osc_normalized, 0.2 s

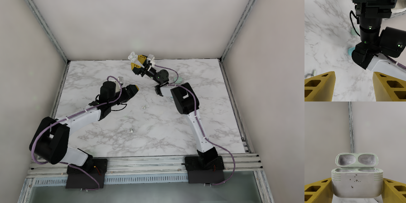R 536 58 220, 42 80 42, 90 -44 -5, 58. L 358 53 175, 61 -69 -39, -6 -52 85, 46. Camera -147 -17 938, 50 -2 -87, -3 -100 1

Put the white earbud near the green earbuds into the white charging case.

[-0.004, 0.003, 0.011, -0.001, 0.000, -0.004, 0.63, -0.121, -0.024, -0.120, 0.206, -0.070, 0.050, 0.02]
